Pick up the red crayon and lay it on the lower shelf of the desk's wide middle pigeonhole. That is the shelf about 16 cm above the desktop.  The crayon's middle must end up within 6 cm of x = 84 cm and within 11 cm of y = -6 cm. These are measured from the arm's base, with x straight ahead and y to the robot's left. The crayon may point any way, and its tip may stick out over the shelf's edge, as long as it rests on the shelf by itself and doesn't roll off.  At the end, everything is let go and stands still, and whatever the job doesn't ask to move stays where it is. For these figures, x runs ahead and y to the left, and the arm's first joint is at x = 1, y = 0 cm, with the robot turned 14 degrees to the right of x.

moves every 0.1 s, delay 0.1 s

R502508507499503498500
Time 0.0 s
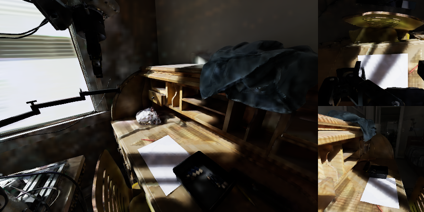C523 R455512337502598479454519587082e359442278

R504516515499507496500
R508527524498511493500
R511535529498513490500
R512535527498513490500
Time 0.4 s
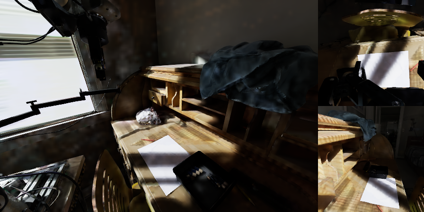C523 R455516341504598478460521589082e361441280

R515535526498513490500
R516535525499513489500
R518536526499514488500
R514527519499510491500
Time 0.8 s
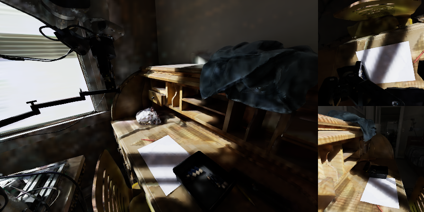C523 R457526350510597477473525593082e365440284

R514529519500510491500
R515530521501510490500
R516534524501511489500
R515539525502511489500
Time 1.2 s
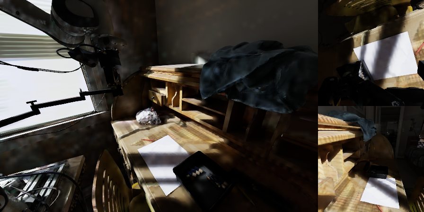C523 R460535357516596476484527595082e370439289

R514541527502511489500
R514538524503510490500
R513539524503509490500
R513540525504509489500
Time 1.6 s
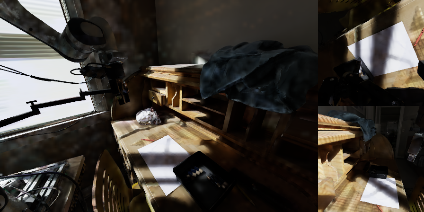C523 R463547364524594475496526596082e378439294

R511534521504507491500
R509536522504507491500
R509538523505507491500
R508530519504505493500
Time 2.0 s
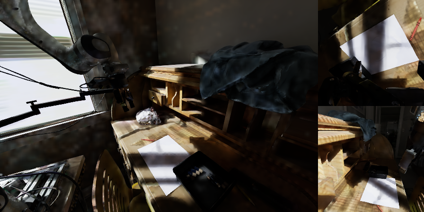C523 R465558371532592476507523597082e389439298

R507534521505505493500
R508536522506505492500
R508527519506504494500
R506532522506504494500
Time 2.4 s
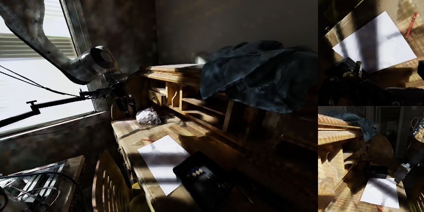C523 R466567375538590477511520597082e397441301

R507534524507505493500
R506527522506504494500
R504533524507503494500
R506535524507503493500
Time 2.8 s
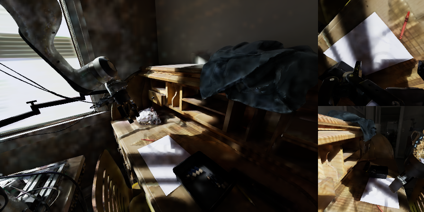C523 R467576379543588480516515598082e407444304

R507532522506503493500
R505532520506503495500
R506529518506502495500
R507524516505502495500
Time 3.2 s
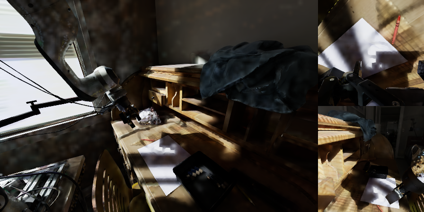C523 R467585383548586483519508598082e416449308

R507521514504501495500
R506515512503501496500
R506512511503501497500
R506510509503501497500
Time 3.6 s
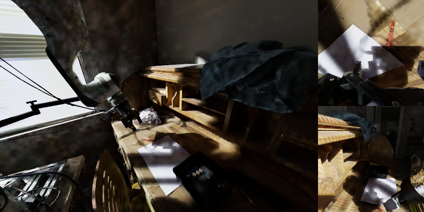C523 R468592386551585486520504598082e421453311

R506509508502501496500
R506509508502501496500
R505509508502501496500
R505508507502501497500
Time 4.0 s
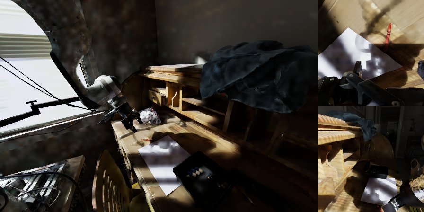C523 R468594387553584488520502598082e423454313

R506505505501501497500
R506503504
R506501504
R505500504
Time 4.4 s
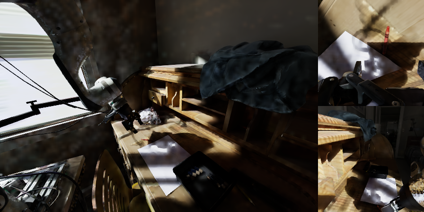C523 R468596388553584488520501598082e424455314

R505499503
R505499503
R505500502
R503500501
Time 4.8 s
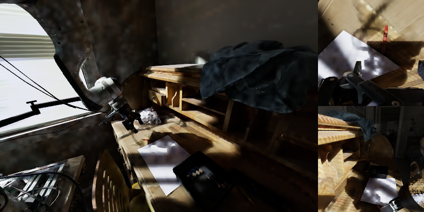C523 R469595388554583488521500598082e424456314

hold
hold
hold
hold
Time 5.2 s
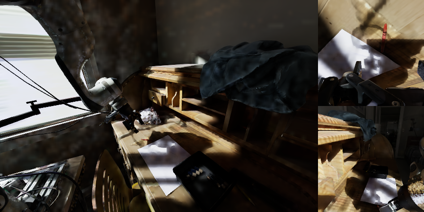C523 R470596389555583488521500598082e424456315

R503514499500499500460
R507526499500499500460
R506527499500499501460
R504532501500500502460
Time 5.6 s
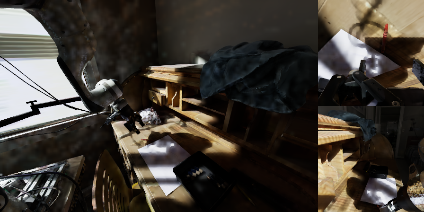C523 R471598388556582488520500598065e425458316

R502530503501500502468
R501528504501500501478
R500521504501500501487
R499518504501500501490
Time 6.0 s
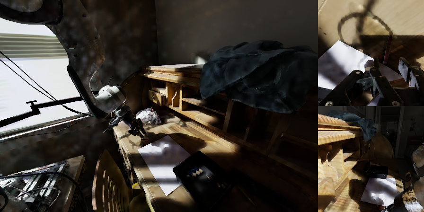C523 R472607388555583488520501598030e430463319

R499515504501500501493
R500513503501500501495
R499512502
R499509502
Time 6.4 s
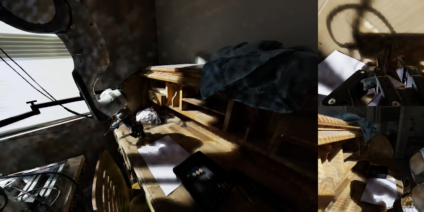C523 R472611388555583488520500598021e432466321

R499508502
R499508502
R499507502
R499506502
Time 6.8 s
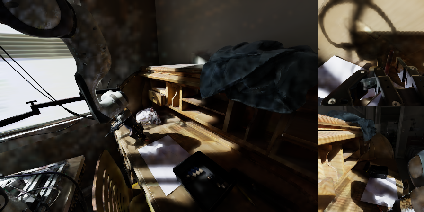C523 R472614388555583488520500598021e433468322

R498505502
R498504501
R498504501
R498504500
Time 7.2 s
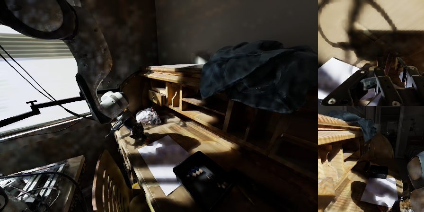C523 R472615388555583489520500598021e434468322

R498504500
R498504500
R498504500
R497504500
R498504500
R498504500
R498504500
R498504500
R498504500
R498504500
R498504500500500501479
R498504500500500501479
R497504500500500501482
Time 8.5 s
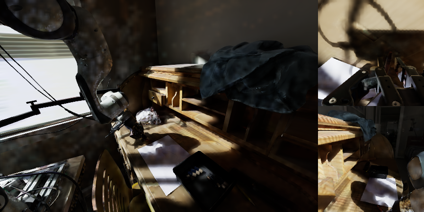C523 R473614389555583489520500598014e434468322

R497503499500500501491
R497503498500500501494
R497503498500500501494
R497503498500500501494
R497503498
R497503498
R497503498
R497503498
R498492498
R499481498
R504463497500495501494
R510445495500491500494
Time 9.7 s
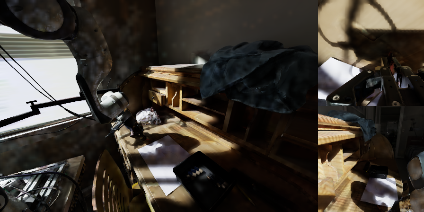C523 R473614389555583489520500598006e433467321

R523428491500486499494
R532419484499483498494
R524435482499486499494
R527439478498486498494
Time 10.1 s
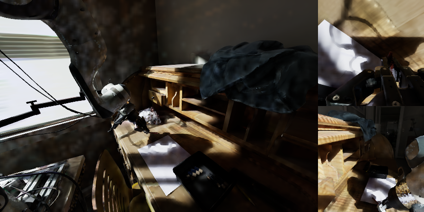C523 R480600390557582496509498600006e429460316

R530443478498484498494
R538440478498482498494
R546437477499480497494
R551436475499479495494
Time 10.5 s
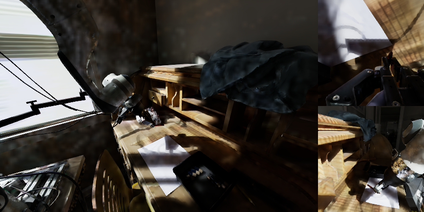C523 R491587387558581505494499600006e425453308

R552436477499478494494
R550441480500478493494
R548445484500479493494
R536459489500483494494
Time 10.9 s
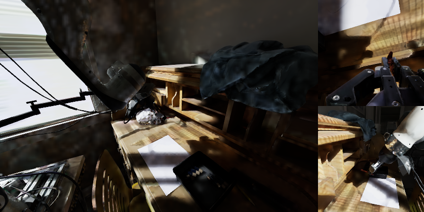C523 R507572381559579517475498597006e422450300

R524470493499487495494
R514478497499490496494
R509482499499492496494
R509484499500493497494
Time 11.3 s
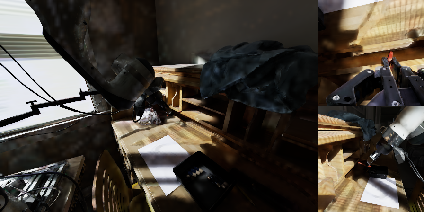C523 R515566379559577523465499594006e423449297

R510484498500493497494
R509486497500494497494
R507488498500495498494
R505489499500496498494
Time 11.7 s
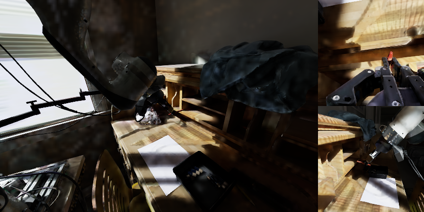C523 R517565379559577525462499592006e423449297

R504489500500497498494
R503489499500497498494
R503489499500497498494
R502490499
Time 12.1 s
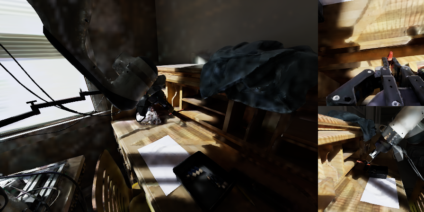C523 R518564379559576526460499592006e423449296

R501492498
R499493499
R498495500
R497497500
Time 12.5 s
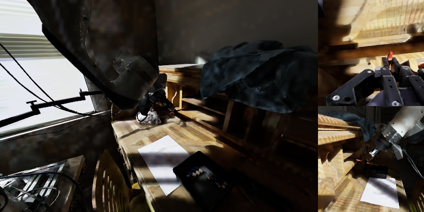C523 R519562379560575528458500591006e423449296

R497499499
R498501497
R498502496
R498502496
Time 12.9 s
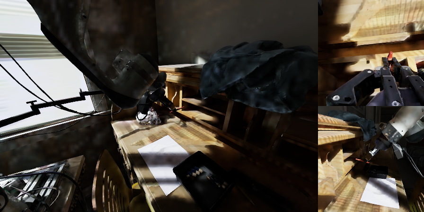C523 R519562379560575528458500591006e423449296

R498501497
hold
hold
hold
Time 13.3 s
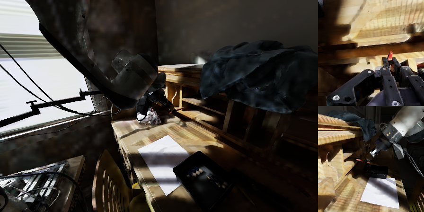C523 R518562379560576527458500591006e422449296

hold
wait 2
R508505504501501499494
R516510507501501497494
R529514513502501495494
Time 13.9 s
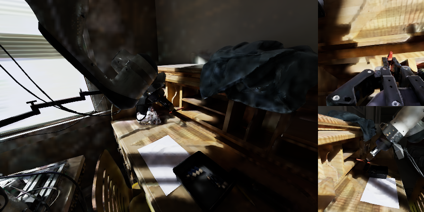C523 R518562378560575527458500591006e423449296

R541517521504501493494
R541518524504500494494
R544519529505500495494
R543519531505500495494
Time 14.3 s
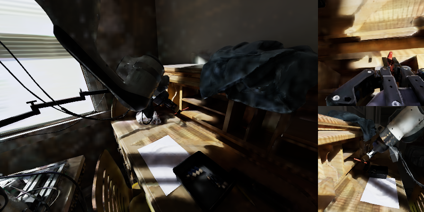C523 R526564379565571528459502591006e428452296

R541517531505500495494
R531514526504500496494
R527514523503499497494
R524513521503499497494
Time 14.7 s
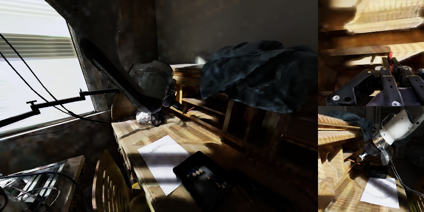C523 R535567384568567530459501591006e436459298

R523512520503500497494
R521511518503500497494
R518512517502500498494
R516513516
